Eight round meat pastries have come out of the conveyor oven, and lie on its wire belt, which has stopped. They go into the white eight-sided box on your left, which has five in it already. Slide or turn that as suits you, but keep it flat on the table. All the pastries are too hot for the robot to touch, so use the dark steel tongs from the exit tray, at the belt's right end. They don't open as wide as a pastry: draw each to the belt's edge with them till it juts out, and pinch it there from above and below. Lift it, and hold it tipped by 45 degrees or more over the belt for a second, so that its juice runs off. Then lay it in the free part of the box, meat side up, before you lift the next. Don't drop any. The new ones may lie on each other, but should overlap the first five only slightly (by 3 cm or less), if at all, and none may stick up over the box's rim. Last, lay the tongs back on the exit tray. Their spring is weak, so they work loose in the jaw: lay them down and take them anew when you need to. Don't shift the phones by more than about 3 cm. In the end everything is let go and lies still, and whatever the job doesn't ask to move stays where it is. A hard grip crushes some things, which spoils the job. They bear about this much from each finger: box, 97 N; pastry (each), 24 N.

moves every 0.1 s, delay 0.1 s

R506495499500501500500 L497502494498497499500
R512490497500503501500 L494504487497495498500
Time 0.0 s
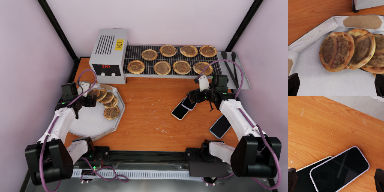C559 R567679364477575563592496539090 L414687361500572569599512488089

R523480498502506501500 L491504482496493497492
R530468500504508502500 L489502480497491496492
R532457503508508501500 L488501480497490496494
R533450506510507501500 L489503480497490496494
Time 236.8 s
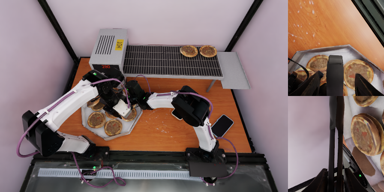C559 R445680339407534483537591481017 L470669325533592481442504418041

L501499502
L501499502
L501499502
L501499502
L501499502
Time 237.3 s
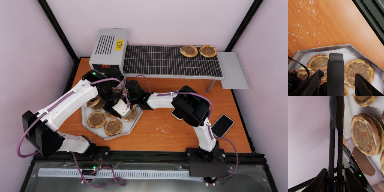C559 R445680339407534483537591481017 L470669325533592481442504419041

L501499502
L500498501
hold
hold
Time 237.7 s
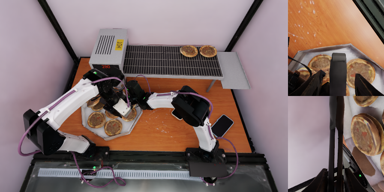C559 R445680339407534483537591481017 L470669326533592481441504419041

hold
hold
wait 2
L500500500501500500495
L500500501501500500495
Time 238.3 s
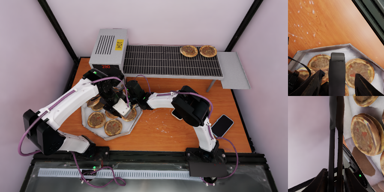C559 R445680339407534483537591481017 L470669326533592480441504419040

L500500501501500500490
L500500501501500500490
L500500500501500500490
L500500500501500500490
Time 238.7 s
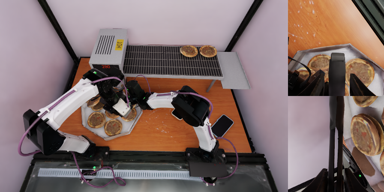C559 R445680339407534483537591481017 L470669326533592480441504419027

L500500501501500500490
L500500500501500500490
L500500500500500500491
L500500500500500501492
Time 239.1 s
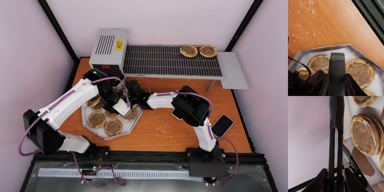C559 R445681339408534483537591481017 L470669326533592480441504419018

L500500500500500501495
L500500500500500500505
R499503500 L499503501
R497505500 L499507502501501500500
